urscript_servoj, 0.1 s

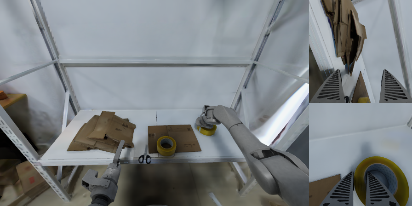R joints -16 -20 -15 -65 47 -52 -30, 750 -330 32, 63 -15 -76, -23 -97 0, 36. L joints 94 3 5 -118 -74 -4 -4, 465 198 99, 98 -4 -19, 17 -27 95, 119. Base. Camera 42 25 673, 84 -1 -54, -1 -100 1
servoj([-0.2744, -0.3460, -0.2677, -1.1354, 0.8253, -0.9018, -0.5192]) # right
rq_move(179) # right
servoj([1.6393, 0.0496, 0.0822, -2.0678, -1.2974, -0.0765, -0.0690]) # left
rq_move(2) # left
set_base([0.000, 0.000, 0.0000])

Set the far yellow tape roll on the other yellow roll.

servoj([-0.2770, -0.3475, -0.2547, -1.1680, 0.8355, -0.9332, -0.5395]) # right
rq_move(255) # right
set_base([0.000, 0.000, -0.0001])
